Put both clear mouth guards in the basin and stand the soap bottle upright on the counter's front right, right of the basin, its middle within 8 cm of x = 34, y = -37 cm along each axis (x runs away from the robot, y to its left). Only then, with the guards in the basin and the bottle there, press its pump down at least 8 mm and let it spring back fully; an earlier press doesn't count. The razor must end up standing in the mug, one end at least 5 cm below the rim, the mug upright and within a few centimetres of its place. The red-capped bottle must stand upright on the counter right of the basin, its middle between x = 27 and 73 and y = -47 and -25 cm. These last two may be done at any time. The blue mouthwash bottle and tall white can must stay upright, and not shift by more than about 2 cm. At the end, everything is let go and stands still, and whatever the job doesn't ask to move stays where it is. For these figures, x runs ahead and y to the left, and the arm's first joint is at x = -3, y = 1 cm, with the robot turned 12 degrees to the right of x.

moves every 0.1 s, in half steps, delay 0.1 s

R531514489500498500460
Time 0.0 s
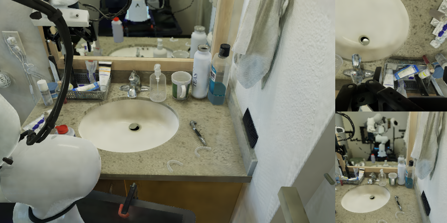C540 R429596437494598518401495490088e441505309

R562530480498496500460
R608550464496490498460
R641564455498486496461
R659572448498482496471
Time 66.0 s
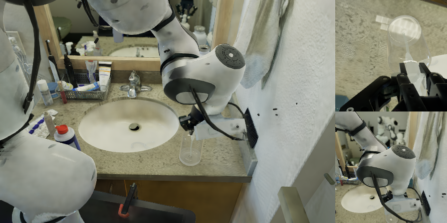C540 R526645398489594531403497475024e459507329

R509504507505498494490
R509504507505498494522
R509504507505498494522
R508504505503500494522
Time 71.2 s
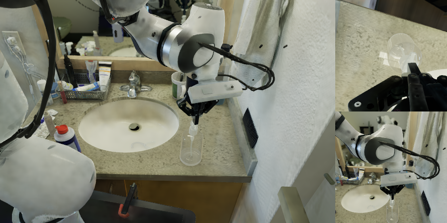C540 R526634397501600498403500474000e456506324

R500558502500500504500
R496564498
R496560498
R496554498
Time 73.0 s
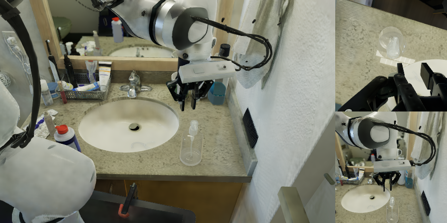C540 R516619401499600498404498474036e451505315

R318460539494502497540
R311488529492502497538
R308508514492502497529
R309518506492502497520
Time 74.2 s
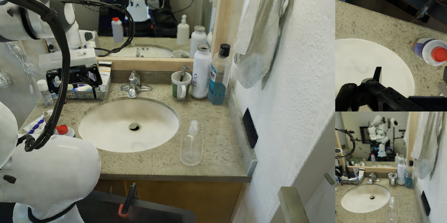C540 R434624404507599486404503472088e440505306

R409590490495506506500
R440580495495506506500
R464554501497506508500
R473532506497506508500
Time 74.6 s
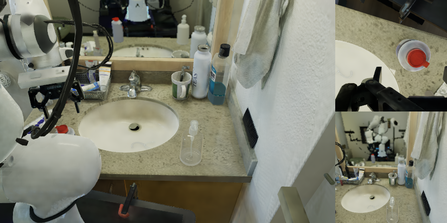C540 R422635401508598484404504472088e439505313

R477516506499506508500
R477510508501504508500
R477508508501504508500
R477508508501504508500
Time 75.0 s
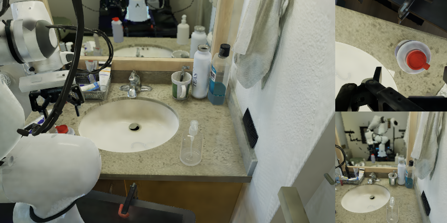C540 R421637401508598483404503473088e438505316

R482508504499504506500
R488506503
R494504503
R498500504
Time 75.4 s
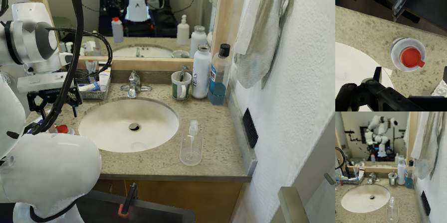C540 R419638401505599483403500474088e438505316

R500498504
R502496504
R502496504
hold
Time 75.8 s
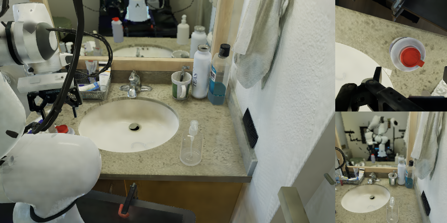C540 R419638402504599483403500475088e439505317

hold
hold
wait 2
R503534486
R506566474
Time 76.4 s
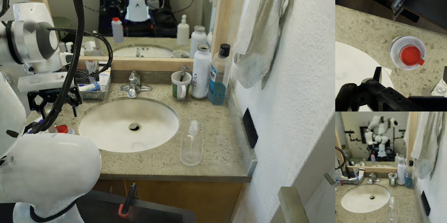C540 R419639402504599483403500475088e438505319

R509590471
R511602469
R508584475
R508566483
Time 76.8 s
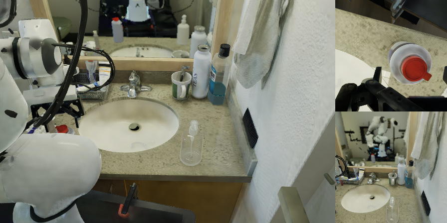C540 R419651398503598482403498475088e438505325

R509538491
R508520497
R510508499504498496460
R510504499504498496460
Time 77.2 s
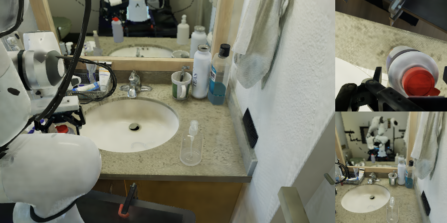C540 R419656397502598481403498475085e438506330

R510502499504498496460
R510502499504498496460
R510502497504498496460
R510502497504500496460
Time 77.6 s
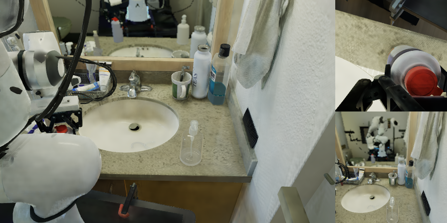C540 R419656397503598482403498474063e438506330

R511502495502500496460
R509502495502500496460
R509502495
R509502495
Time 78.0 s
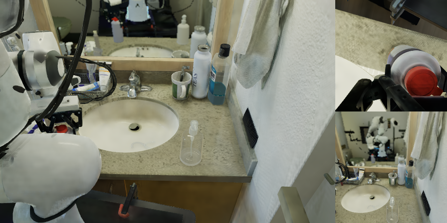C540 R419656398503598482403499474063e438506330

R511502495
R511502495
R511502495
R509502495
R509502495
R509502495
R509502495
R509502493
R509502493
R509502493
R509484493
R509464493
R509450493
R509438495
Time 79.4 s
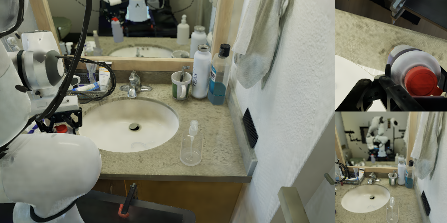C540 R419655398504598482403499474063e438506329

R507444495
R505456494
R505468492
R503478490
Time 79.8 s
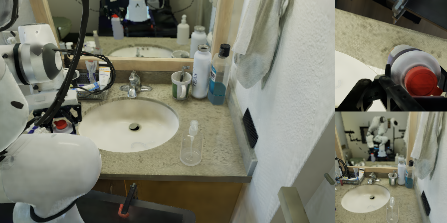C540 R420650398505599484403500474063e438505324

R501482492
R501488494
R498494496
hold
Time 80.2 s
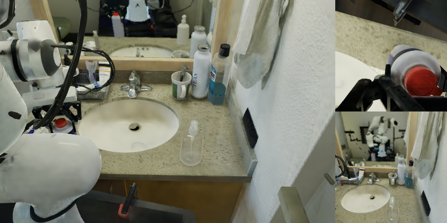C540 R420648397505598483403501475063e438505321

R496502500
R496502500
R496502502
R496502502
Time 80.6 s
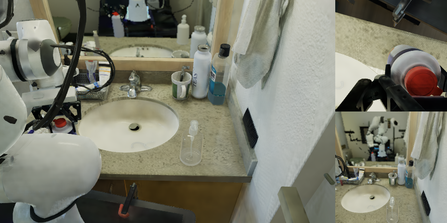C540 R420647397505598483403500475063e438505320

hold
hold
hold
hold
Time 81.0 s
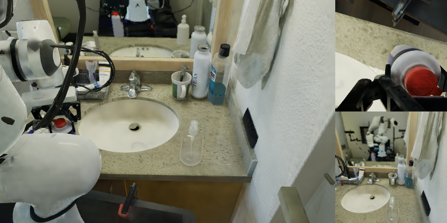C540 R420647397505598483403500474063e438505320

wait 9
R500500504
R500500504
R537498517
R574494529
R626492546
R665490557
R687492563
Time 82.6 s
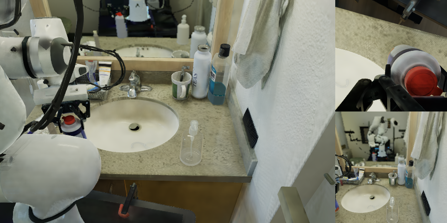C540 R432646402503599484403499475063e440505323

R693492564
R691494562
R687496561494496497490
R687498563494496497490
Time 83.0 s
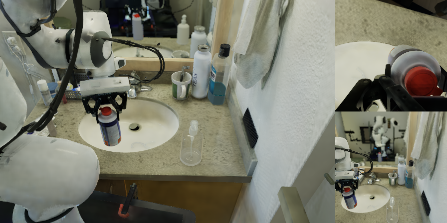C540 R461645411502599485403498476063e445506329

R689500564494496495490
R691504566494496495490
R691506566492496495490
R691512566492494495490
